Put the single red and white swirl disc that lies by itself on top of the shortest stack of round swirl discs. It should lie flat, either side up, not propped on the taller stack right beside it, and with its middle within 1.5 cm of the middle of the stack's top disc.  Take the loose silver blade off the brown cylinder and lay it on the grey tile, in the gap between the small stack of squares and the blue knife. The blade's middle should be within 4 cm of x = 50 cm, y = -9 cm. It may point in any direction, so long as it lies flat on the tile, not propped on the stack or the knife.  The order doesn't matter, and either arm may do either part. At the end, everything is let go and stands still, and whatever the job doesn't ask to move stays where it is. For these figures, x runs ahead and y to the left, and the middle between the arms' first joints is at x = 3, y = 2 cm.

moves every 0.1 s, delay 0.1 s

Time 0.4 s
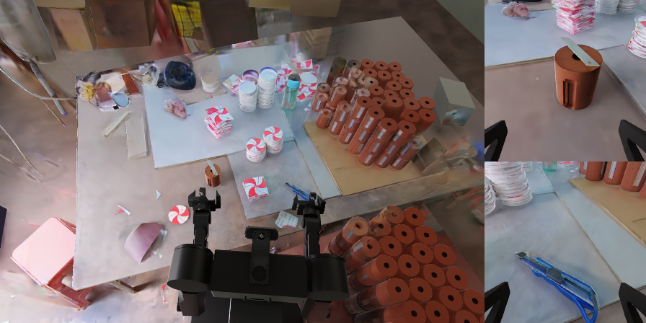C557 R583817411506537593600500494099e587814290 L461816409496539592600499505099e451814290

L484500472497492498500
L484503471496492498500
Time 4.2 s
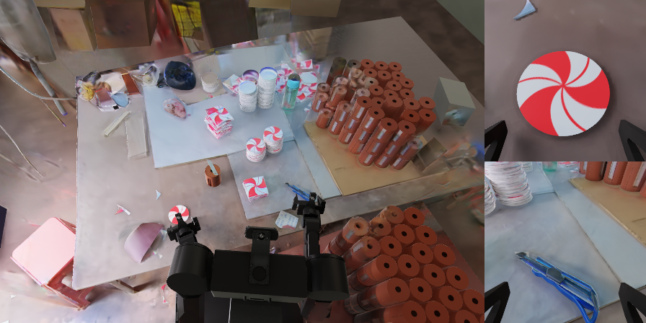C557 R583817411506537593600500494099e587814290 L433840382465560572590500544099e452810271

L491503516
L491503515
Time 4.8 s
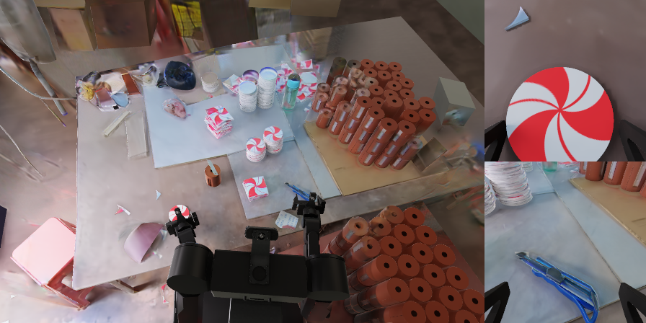C557 R583817411506537593600500494099e587814290 L431841389465559573590500543099e449811277

L493501507
L493501507
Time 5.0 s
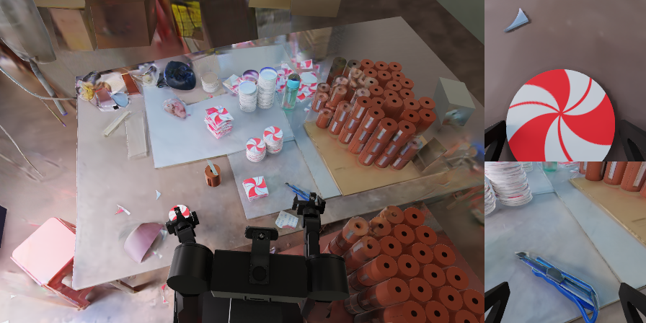C557 R583817411506537593600500494099e587814290 L430841390465560573590500543099e449811279

L493502506
L494501504
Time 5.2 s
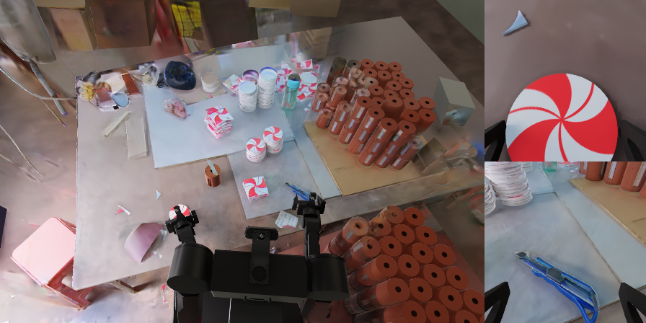C557 R583817411506537593600500494099e587814290 L430841392465559573590500543099e448812280

L495501502
L496501500
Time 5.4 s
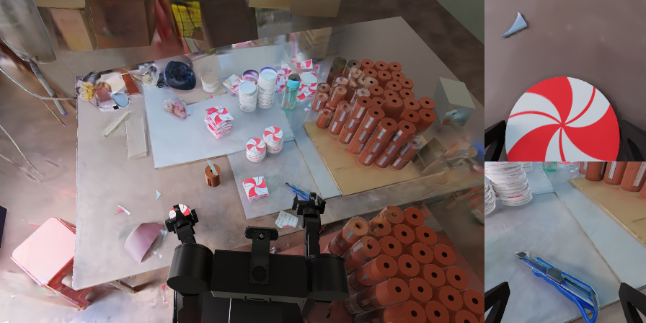C557 R583817411506537593600500494099e587814290 L429841392465560573590500543099e448812280

L496501500
L496501500
L496501500
L497501500
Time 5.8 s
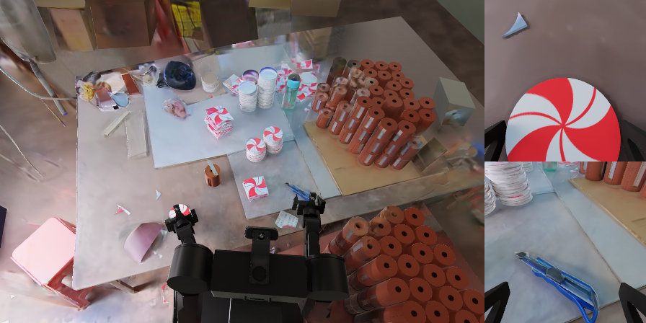C557 R583817411506537593600500494099e587814290 L429841392465560572590500543099e448812281

L498501499
L498501499
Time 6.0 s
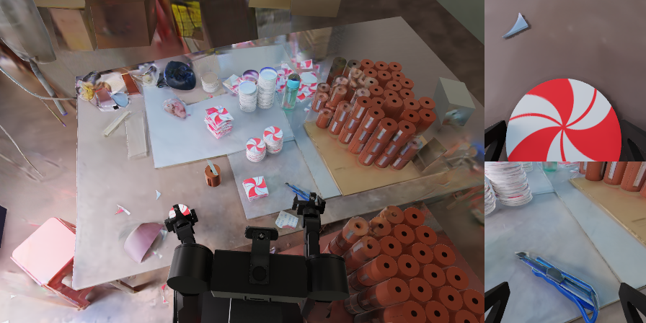C557 R583817411506537593600500494099e587814290 L429841392465560572590500543099e448812281

L499501499
hold
L499501499500500500481
L499501499500500500481
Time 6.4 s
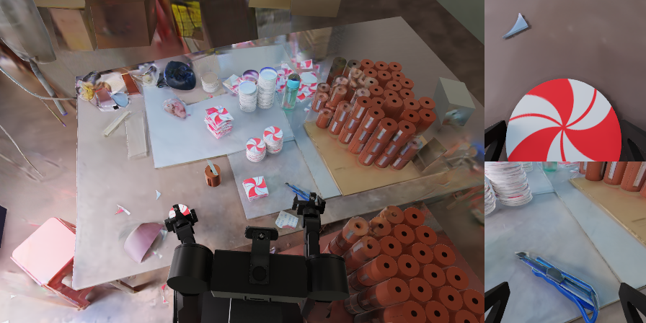C557 R583817411506537593600500494099e587814290 L429841392465559573590500543097e448812281

L500501499500500500484
L501501499500500500484
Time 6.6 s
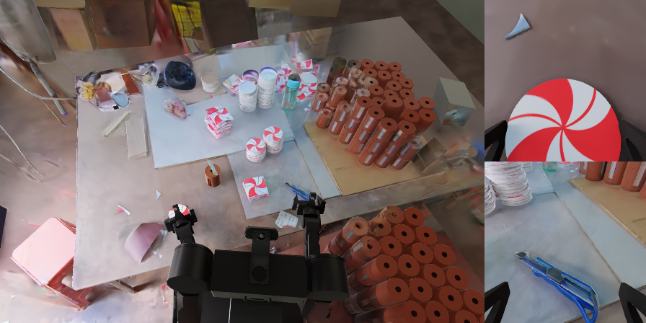C557 R583817411506537593600500494099e587814290 L428841392465559572590500543097e448812281

L501501500500500500484
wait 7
L505479503
L508456506500501500490
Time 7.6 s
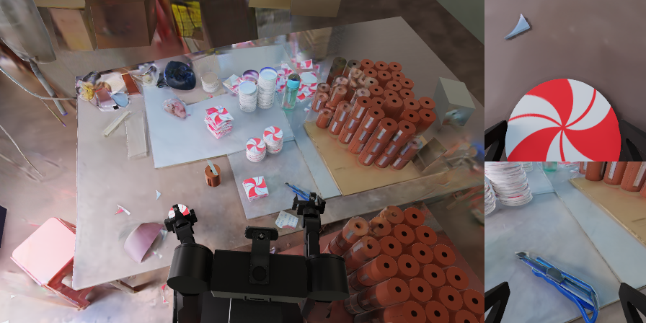C557 R583817411506537593600500494099e587814290 L428840392465562570590501544097e448812281

L517440518504507500490
L525431530507511502490
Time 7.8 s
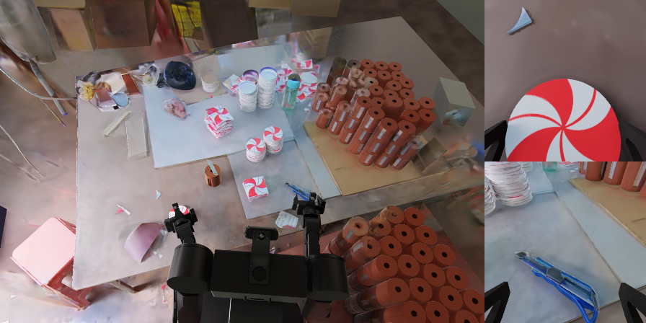C557 R583817411506537593600500494099e587814290 L431834392468565569591500542097e447812283

L529436537507512503490
L536444539507513501490
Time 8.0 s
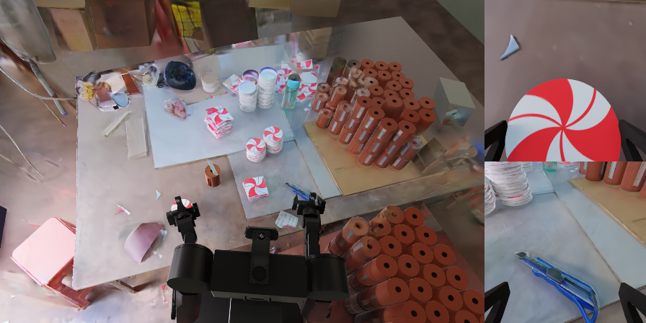C557 R583817411506537593600500494099e587814290 L437824398473563572594501535097e446813289

L534458534505511501490
L528466529505509501490
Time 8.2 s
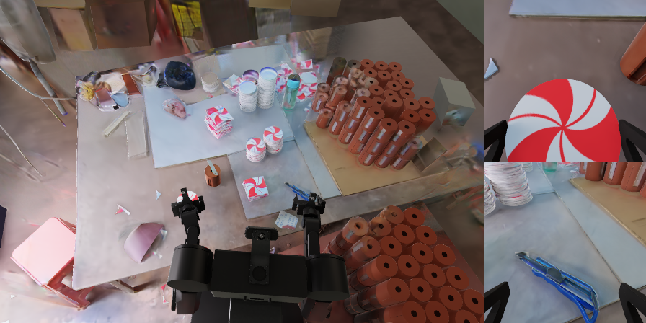C557 R583817411506537593600500494099e587814290 L444817405478563575596500528097e445813296

L527472525504508501490
L518480516503505501490
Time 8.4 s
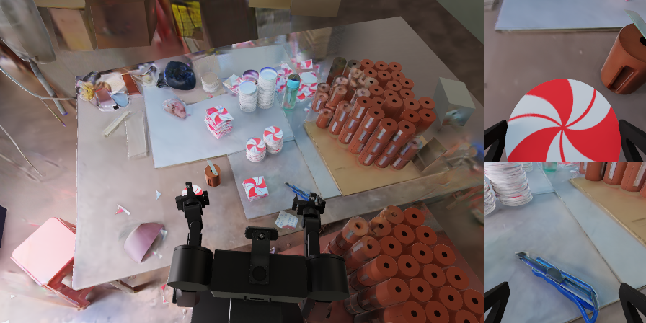C557 R583817411506537593600500494099e587814290 L449813409482562576597500523097e445814301

L519482518503505500490
L525485521502507500490
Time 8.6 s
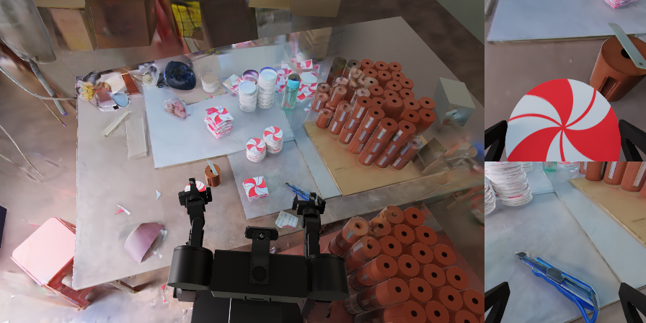C557 R583817411506537593600500494099e587814290 L451811411484562577598500520097e446814306

L531481528503508500490
L522485519503505500490
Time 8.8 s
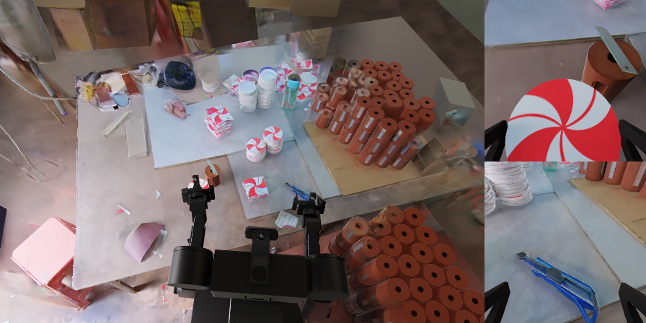C557 R583817411506537593600500494099e587814290 L457809417488561578599501515097e447814310

L522489517502505500490
L526491520501507500490
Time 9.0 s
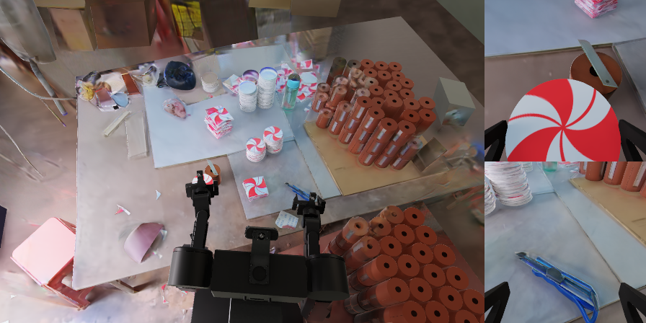C557 R583817411506537593600500494099e587814290 L459808419489561579599501513097e448814314

L533487527502509499490
L523486519503505499490
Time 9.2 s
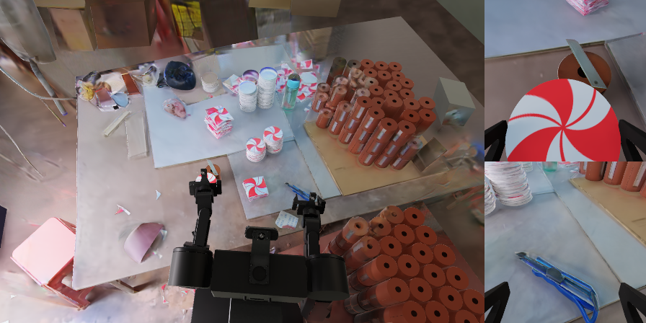C557 R583817411506537593600500494099e587814290 L465807424493561579600501507097e449813318

L522490517502505499490
L528493520501507499490
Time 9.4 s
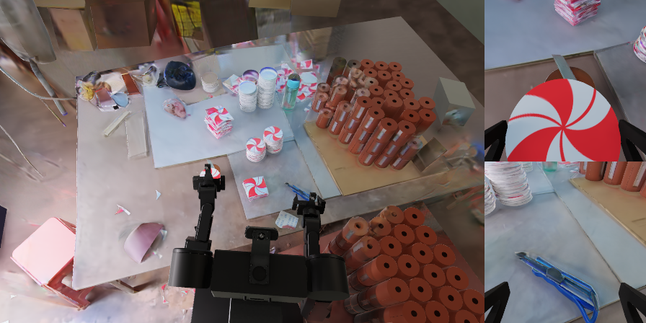C557 R583817411506537593600500494099e587814290 L468806426495560580600501505097e450813322

L533491527501508499490
L524488519502506499490
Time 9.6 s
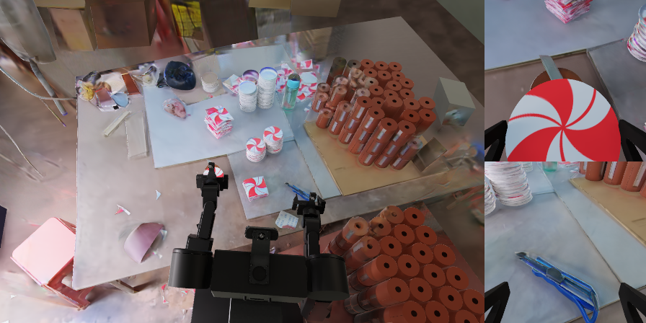C557 R583817411506537593600500494099e587814290 L474806431499561579600501500097e452812326

L523492517502506499490
L527495520501507499490
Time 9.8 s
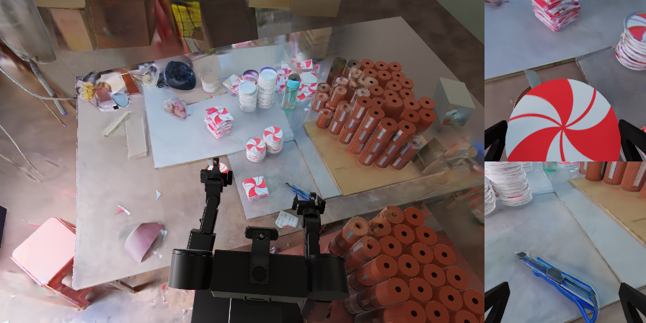C557 R583817411506537593600500494099e587814290 L477805434502561580600501497097e453811330

L534495526501508500490
L525489520503506499490
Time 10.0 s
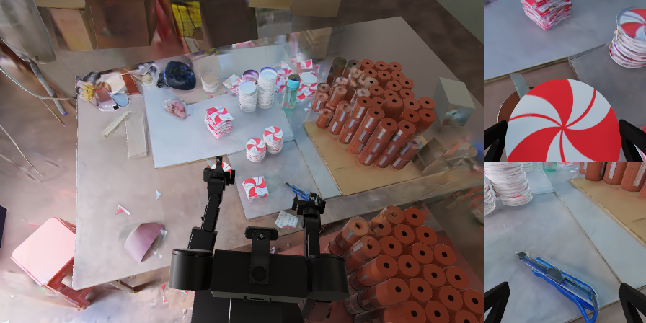C557 R583817411506537593600500494099e587814290 L482806439505561579600501492097e455810334

L524493517501506499490
L526497520501506500490
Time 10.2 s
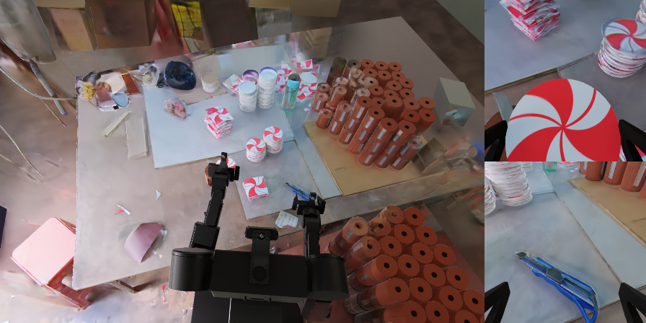C557 R583817411506537593600500494099e587814290 L485805442508561579599501490097e456809338

L535497526501508499490
L526492518502506499490
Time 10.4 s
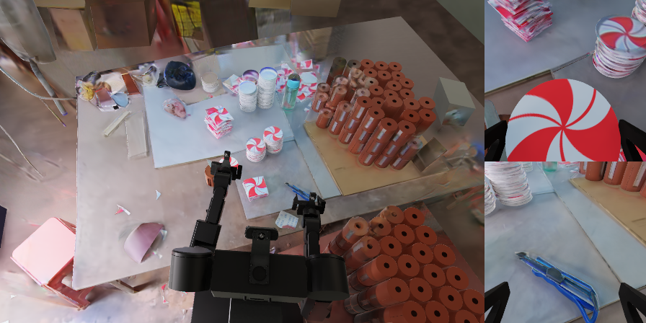C557 R583817411506537593600500494099e587814290 L492806446512561578599501485097e458807341

L523495517501505499490
L526498520501507500490e502488522
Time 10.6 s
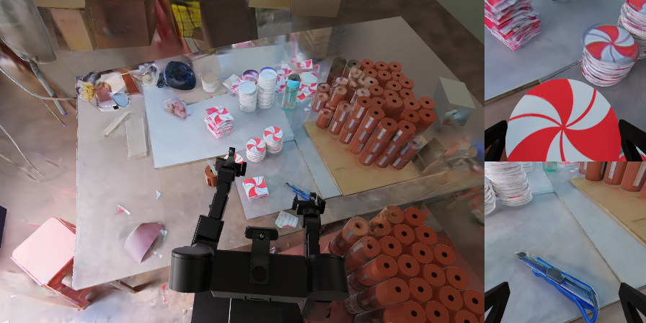C557 R583817411506537593600500494099e587814290 L494806449514561578598501482097e459806345

L533499524501508499490e504485527
L522493518502506501490
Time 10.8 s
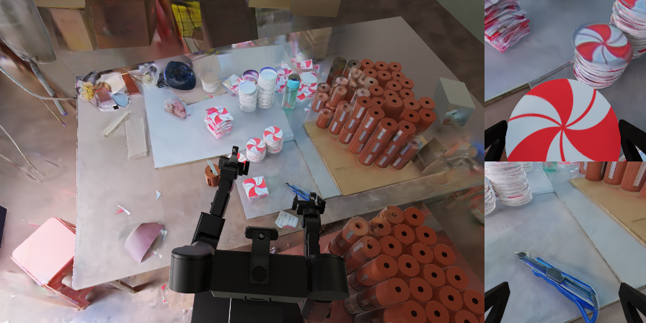C557 R583817411506537593600500494099e587814290 L501807454518561577597500477097e460804349

L517497513501504500490
L519499512501505499490
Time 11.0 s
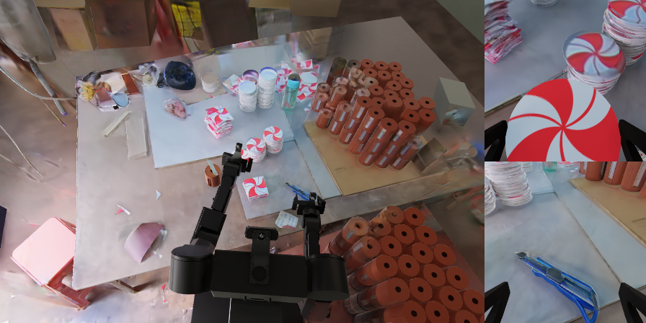C557 R583817411506537593600500494099e587814290 L502808456519561577597501475097e460802352

L521498512501505499490
L517493511502504500490
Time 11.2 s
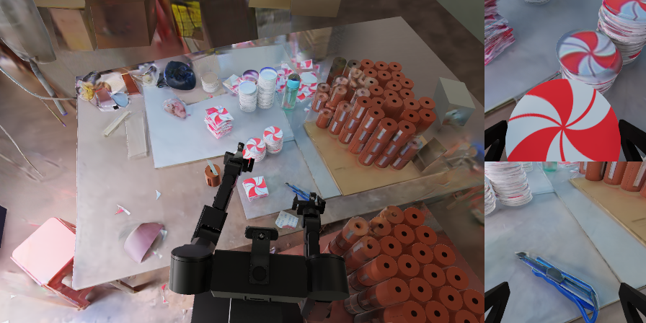C557 R583817411506537593600500494099e587814290 L505809458521561576596500473097e461801354

L515493508501503500490
L514494506501503499490e499492511
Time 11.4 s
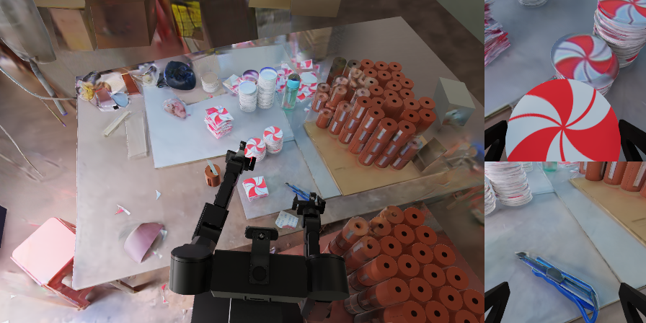C557 R583817411506537593600500494099e587814290 L507810460522562576596501471097e462799356

L514492506502503499490e497492510
L509492507503503501490
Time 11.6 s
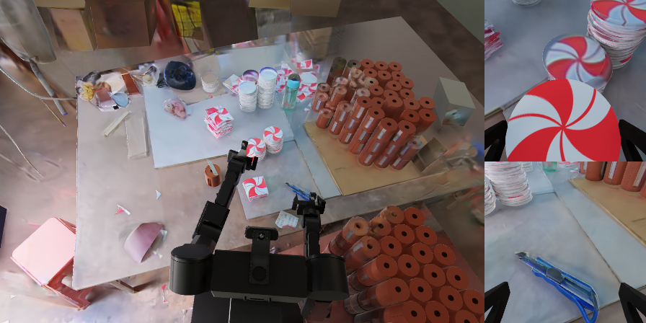C557 R583817411506537593600500494099e587814290 L511810460525561575595499469097e462798357

L503494508
L503495507501502500490
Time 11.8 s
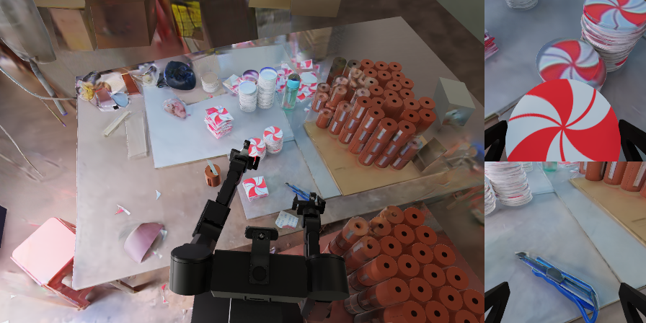C557 R583817411506537593600500494099e587814290 L511810461525561575595500469097e462798358

L504494504
L503491503
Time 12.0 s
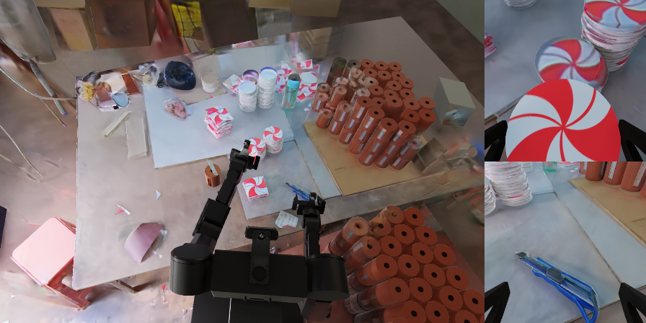C557 R583817411506537593600500494099e587814290 L512811462526562574595499468097e462797359

L503490502
L503491502
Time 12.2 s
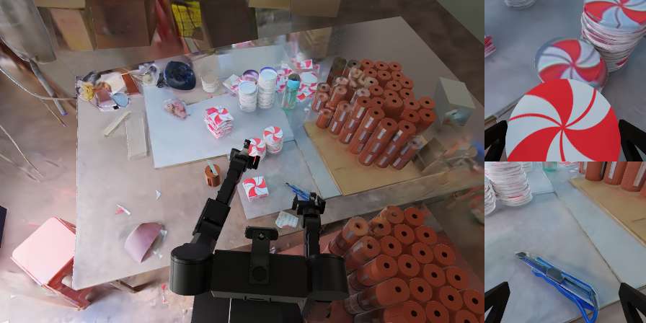C557 R583817411506537593600500494099e587814290 L512810462526562574595499468097e462797359

L502492502
L501494501
